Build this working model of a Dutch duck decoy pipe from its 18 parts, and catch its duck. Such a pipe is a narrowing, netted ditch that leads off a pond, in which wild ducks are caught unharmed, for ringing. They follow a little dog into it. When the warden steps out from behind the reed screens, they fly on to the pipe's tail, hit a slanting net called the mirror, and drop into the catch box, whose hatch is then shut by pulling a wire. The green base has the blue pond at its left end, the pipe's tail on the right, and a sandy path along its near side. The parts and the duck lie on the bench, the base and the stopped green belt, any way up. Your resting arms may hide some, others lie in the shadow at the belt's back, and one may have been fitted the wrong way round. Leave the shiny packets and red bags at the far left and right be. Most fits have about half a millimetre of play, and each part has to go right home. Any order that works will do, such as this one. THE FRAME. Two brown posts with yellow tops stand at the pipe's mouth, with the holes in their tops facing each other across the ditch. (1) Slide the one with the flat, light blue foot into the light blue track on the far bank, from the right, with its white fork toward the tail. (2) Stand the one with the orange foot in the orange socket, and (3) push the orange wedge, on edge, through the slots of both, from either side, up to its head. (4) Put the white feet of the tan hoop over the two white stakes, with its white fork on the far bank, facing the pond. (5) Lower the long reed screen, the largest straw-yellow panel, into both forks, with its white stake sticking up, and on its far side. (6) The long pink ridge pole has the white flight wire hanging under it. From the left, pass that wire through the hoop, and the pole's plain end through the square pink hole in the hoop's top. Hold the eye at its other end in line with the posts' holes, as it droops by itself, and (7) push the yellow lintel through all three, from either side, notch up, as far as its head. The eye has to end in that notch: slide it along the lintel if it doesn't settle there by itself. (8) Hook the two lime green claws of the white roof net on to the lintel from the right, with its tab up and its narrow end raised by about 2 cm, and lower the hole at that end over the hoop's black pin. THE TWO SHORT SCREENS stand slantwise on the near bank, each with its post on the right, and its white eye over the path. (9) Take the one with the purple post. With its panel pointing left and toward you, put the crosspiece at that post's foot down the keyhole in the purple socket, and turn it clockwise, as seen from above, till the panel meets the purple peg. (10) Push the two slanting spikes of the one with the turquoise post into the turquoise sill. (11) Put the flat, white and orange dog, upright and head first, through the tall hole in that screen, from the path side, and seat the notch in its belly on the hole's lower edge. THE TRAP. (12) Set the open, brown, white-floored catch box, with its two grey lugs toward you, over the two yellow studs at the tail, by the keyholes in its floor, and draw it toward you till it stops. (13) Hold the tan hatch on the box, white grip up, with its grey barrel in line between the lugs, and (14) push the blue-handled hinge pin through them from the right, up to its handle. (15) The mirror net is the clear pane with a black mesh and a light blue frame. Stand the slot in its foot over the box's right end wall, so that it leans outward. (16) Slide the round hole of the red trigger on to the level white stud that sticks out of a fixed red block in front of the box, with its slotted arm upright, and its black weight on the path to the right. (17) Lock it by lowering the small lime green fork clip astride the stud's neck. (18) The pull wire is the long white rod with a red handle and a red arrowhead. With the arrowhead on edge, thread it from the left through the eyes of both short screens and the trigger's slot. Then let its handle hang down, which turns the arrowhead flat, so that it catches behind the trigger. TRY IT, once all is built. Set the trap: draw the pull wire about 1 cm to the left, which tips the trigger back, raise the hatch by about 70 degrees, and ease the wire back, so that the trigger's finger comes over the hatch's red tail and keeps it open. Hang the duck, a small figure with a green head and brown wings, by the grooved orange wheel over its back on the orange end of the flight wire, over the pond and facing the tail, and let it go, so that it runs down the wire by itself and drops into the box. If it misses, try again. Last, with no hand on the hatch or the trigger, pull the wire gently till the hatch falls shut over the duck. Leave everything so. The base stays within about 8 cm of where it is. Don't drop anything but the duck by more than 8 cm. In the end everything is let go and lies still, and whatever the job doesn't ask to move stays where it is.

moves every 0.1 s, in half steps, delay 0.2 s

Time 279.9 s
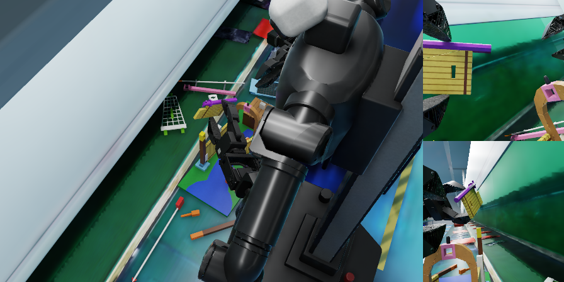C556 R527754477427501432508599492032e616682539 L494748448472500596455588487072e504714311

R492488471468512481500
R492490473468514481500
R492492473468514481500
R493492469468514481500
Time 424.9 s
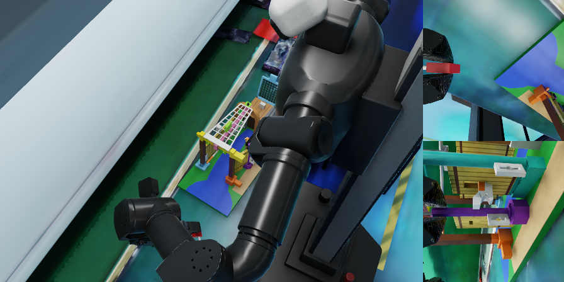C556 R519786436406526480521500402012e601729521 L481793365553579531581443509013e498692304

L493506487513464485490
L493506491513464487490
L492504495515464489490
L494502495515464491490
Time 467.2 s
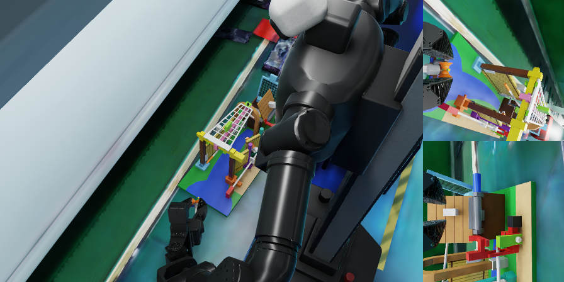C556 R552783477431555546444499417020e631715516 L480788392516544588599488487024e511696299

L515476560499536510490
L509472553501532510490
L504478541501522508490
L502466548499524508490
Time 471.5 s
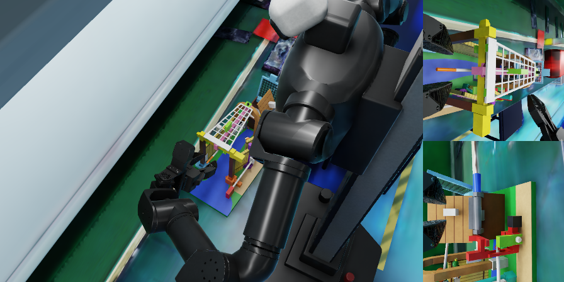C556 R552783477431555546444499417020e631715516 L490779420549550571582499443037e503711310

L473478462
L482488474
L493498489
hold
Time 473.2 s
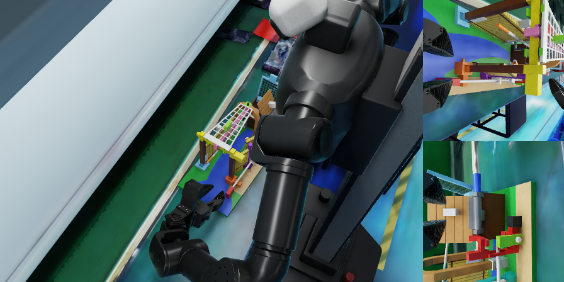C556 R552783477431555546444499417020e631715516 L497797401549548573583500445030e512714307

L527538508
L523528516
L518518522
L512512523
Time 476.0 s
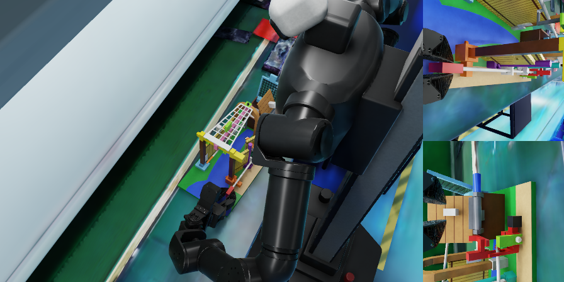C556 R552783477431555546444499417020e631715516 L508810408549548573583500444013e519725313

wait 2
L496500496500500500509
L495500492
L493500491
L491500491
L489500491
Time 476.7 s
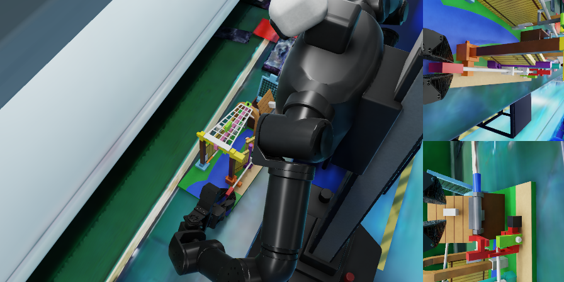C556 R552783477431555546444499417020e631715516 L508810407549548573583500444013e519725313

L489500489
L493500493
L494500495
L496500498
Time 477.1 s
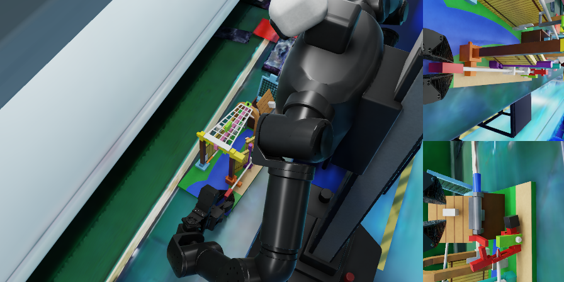C556 R552783477431555546444499417020e631715516 L506810406549548573583500444013e518724313

hold
hold
hold
hold
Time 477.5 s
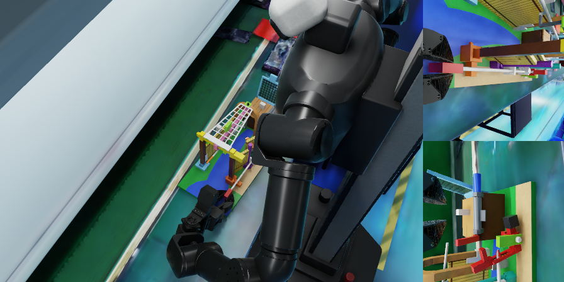C556 R552783477431555546444499417020e631715516 L506810405549548573583500444013e518724313

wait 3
L500500500500500500514
L502500502500500500508
L502500502500500500505
hold
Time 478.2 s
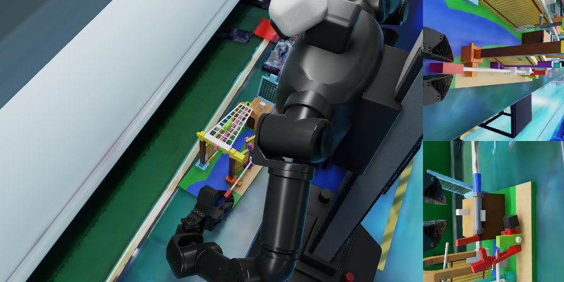C556 R552783477431555546444499417020e631715516 L506810405549548573583500444018e518724313

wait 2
L491488483
L479478466
L480484472
L482488474
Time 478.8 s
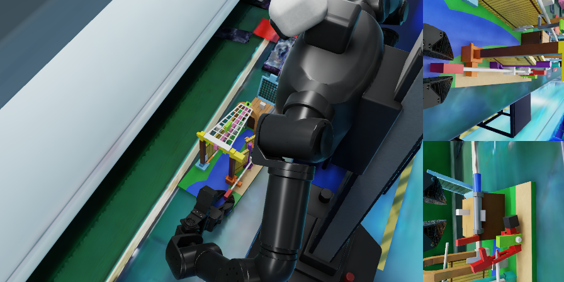C556 R552783477431555546444499417020e631715516 L505808404549548573583500444021e518723312

L484484473
L481486470
L489492483
L491494485
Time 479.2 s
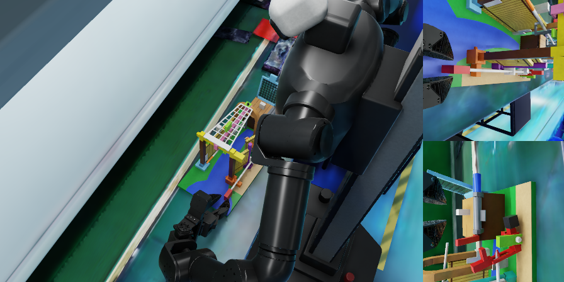C556 R552783477431555546444499417020e631715516 L501805399549548573583500444021e516719310

L491492485
L489492485
L493494487
L495494488
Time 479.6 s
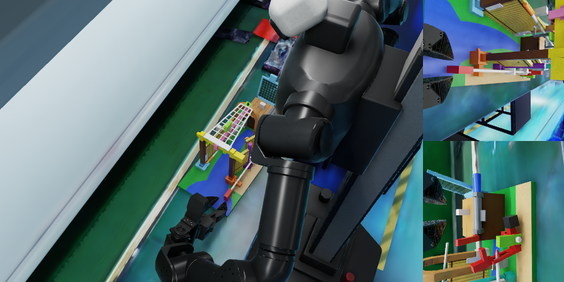C556 R552783477431555546444499417020e631715516 L499803396549548573583500444021e515718309

L495496490
L493496489
L493494489
L495496492
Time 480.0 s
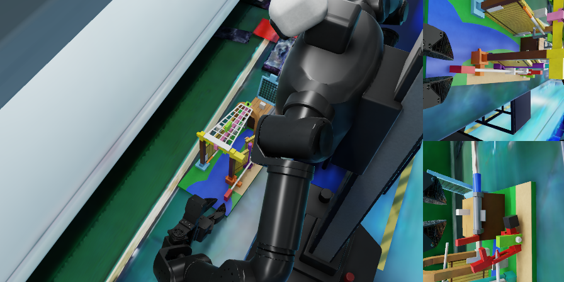C556 R552783477431555546444499417020e631715516 L498802394549548573583500444021e514716308

L498498496
hold
hold
hold
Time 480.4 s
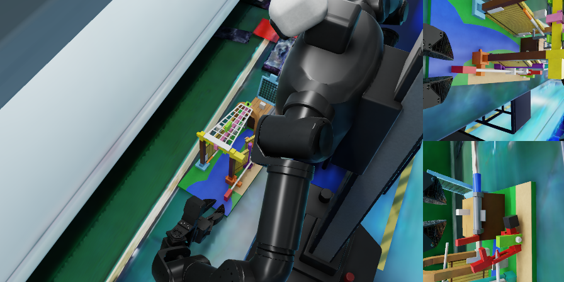C556 R552783477431555546444499417020e631715516 L497802393549548573583500444021e514716308

hold
L512514519
L525526534
L529522539
L523516534
L517516530
L516514525
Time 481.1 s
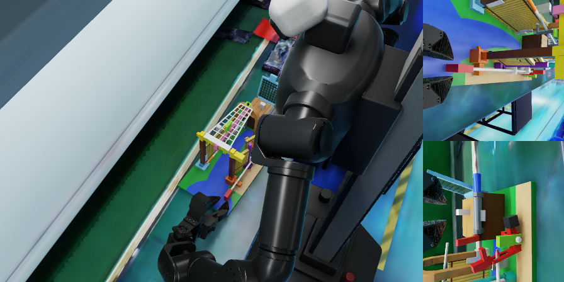C556 R552783477431555546444499417020e631715516 L501806398549548573583500444021e516719310

L512510519
L511508515
L509508515
L509506513
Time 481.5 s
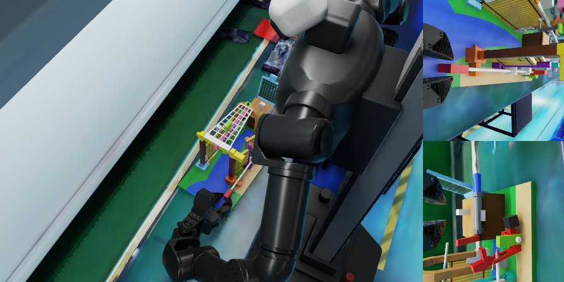C556 R552783477431555546444499417020e631715516 L504808402549548573583500444021e517722312

L507506511
L507506511
L507506513
L505504508
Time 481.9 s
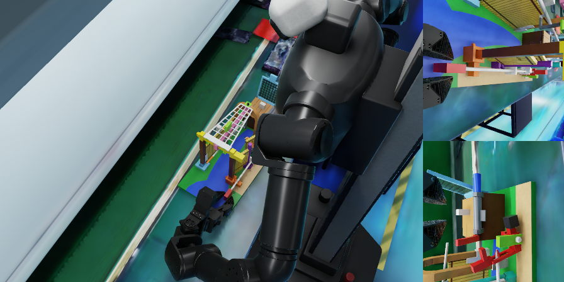C556 R552783477431555546444499417020e631715516 L505809404549548573583500444021e518723312

L504502504
L502502502
L502502502500500500492
L502502502500500500492
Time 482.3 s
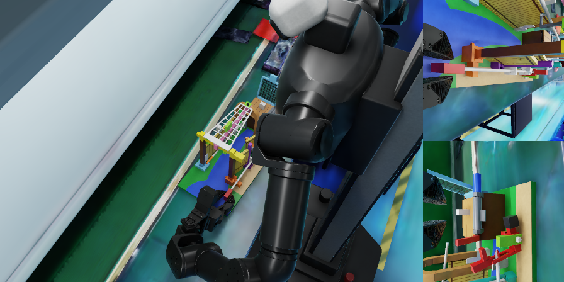C556 R552783477431555546444499417020e631715516 L506810405549548573583500444021e518724313

L502502502500500500494
hold
hold
hold
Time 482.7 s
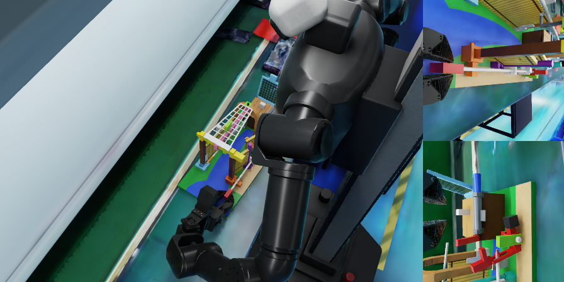C556 R552783477431555546444499417020e631715516 L506810405549548573583500444014e518724313

hold
L500500500500500500491
L500500500500500500491
L500500500500500500493
L500500500500500500493
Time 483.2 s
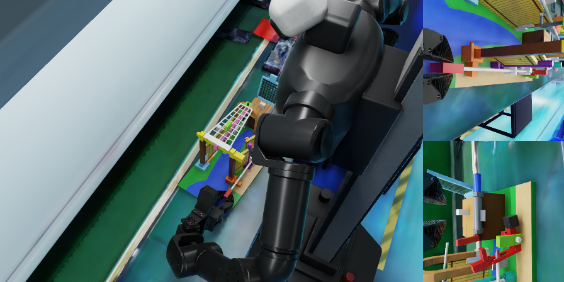C556 R552783477431555546444499417020e631715516 L506810405549548573583500444013e518724313

L500500500500500500493
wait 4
L500494500498502502509
L498488500496502504500
L502488504
L505494508
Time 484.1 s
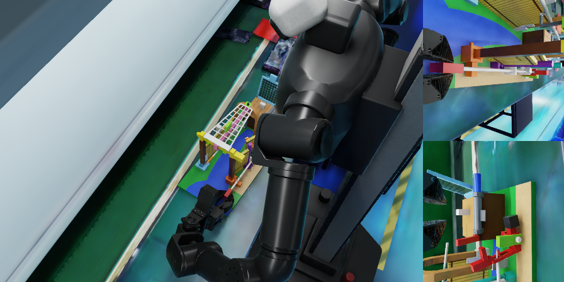C556 R552783477431555546444499417020e631715516 L506810405549549572583500444013e518724313

L507496511
L507498511
L509498511
L509498511
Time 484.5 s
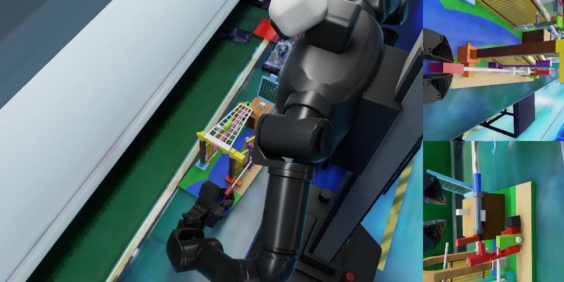C556 R552783477431555546444499417020e631715516 L507809407548550571583500444013e518723312

L507502509502500498500
L506506505504500496500
L502508502504500496500
L500504502
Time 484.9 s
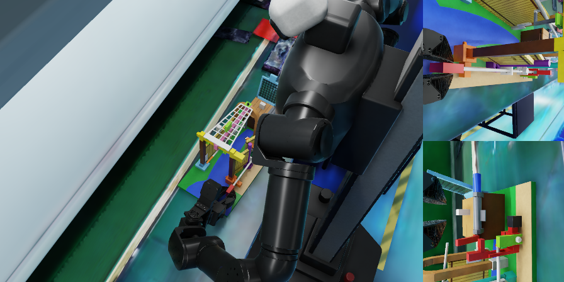C556 R552783477431555546444499417020e631715516 L508809408549550572583500444013e518723312

hold
L498500498
L497500494
L497500494
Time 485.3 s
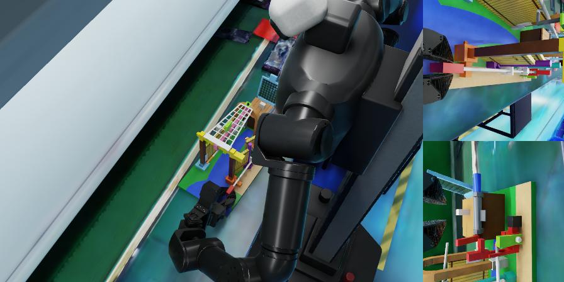C556 R552783477431555546444499417020e631715516 L508810408549548573583500444013e519725314

hold
hold
hold
L498498500500500500514
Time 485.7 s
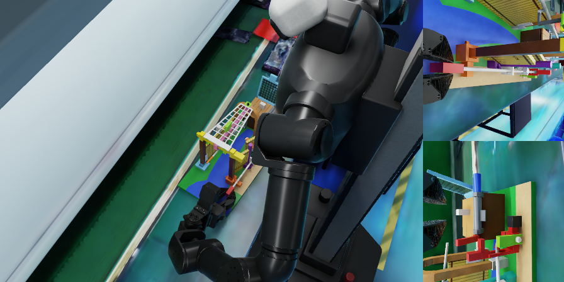C556 R552783477431555546444499417020e631715516 L508810408549548573583500444013e518725314

L500500500500500500514
L500500500500500500511
L500500500500500500505
hold
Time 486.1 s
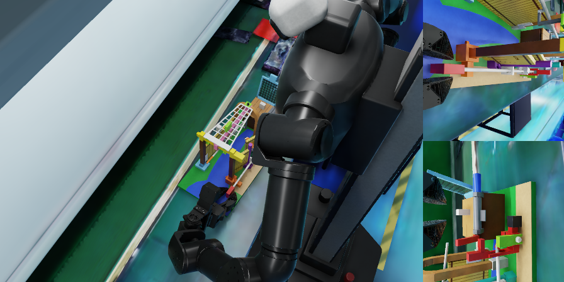C556 R552783477431555546444499417020e631715516 L508810408549548573583500444024e518725314

hold
L487488483
L477478466
L471476459
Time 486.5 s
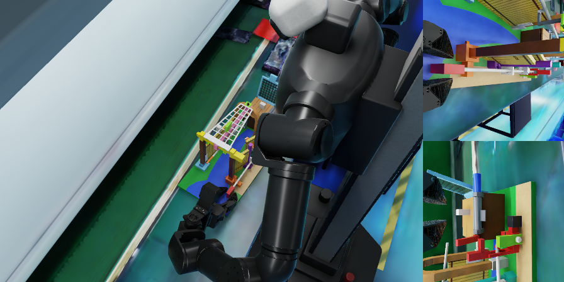C556 R552783477431555546444499417021e631715516 L507810407549548573583500444026e518725313

L479480466
L484486473
L491492483
L493494485
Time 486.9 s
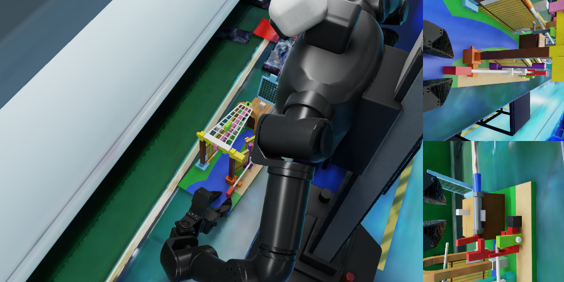C556 R552783477431555546444499417021e631715516 L502805401549548573583500444026e516720310

L493492485
L491494485
L493494487
L495494490
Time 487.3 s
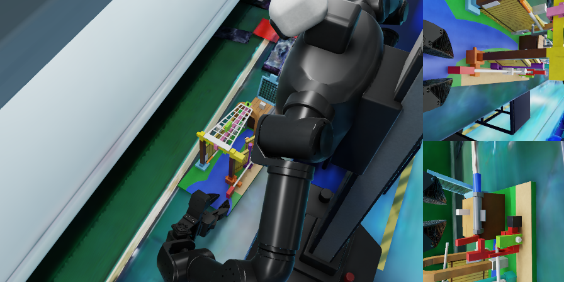C556 R552783477431555546444499417021e631715516 L501804398549548573583500444026e515718309

L495496490
L497496492
L495496492
L497496494
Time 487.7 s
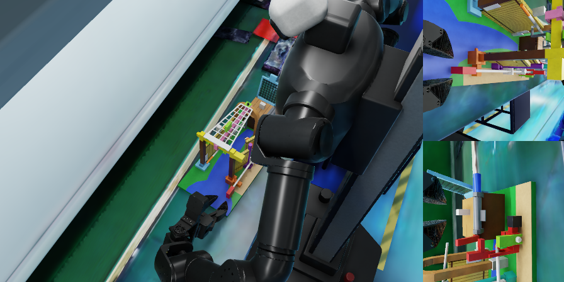C556 R552783477431555546444499417021e631715516 L499802396549548573583500444026e514717309

L498498496
hold
hold
hold
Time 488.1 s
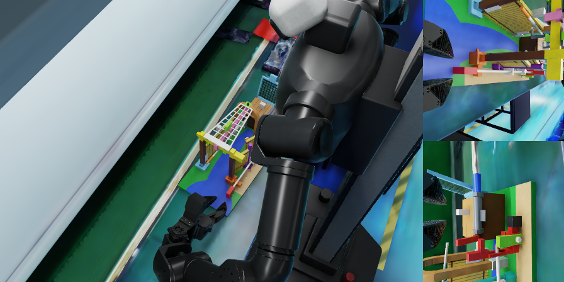C556 R552783477431555546444499417021e631715516 L499802395549548573583500444026e514716308

hold
hold
hold
hold
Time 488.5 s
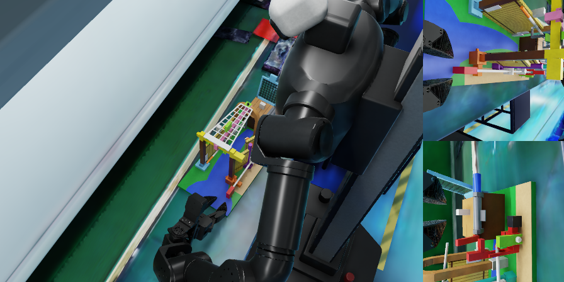C556 R552783477431555546444499417021e631715516 L499802395549548573583500444026e514716308

hold
hold
hold
hold
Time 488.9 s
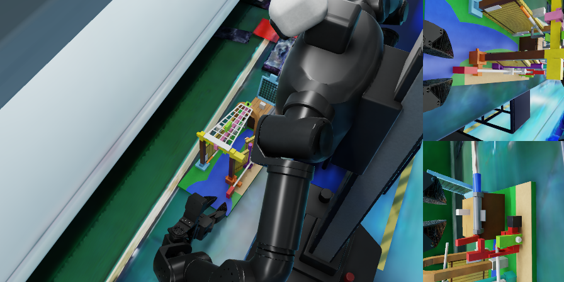C556 R552783477431555546444499417021e631715516 L499802395549548573583500444026e514716308

hold
hold
hold
hold
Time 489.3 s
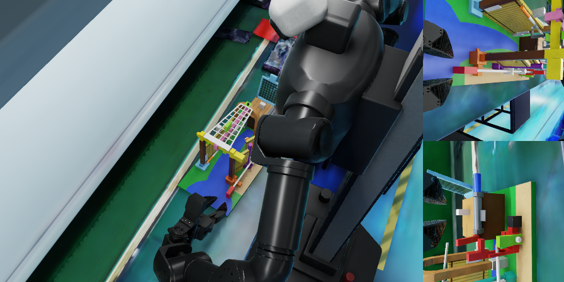C556 R552783477431555546444499417021e631715516 L499802395549548573583500444026e514716308

done
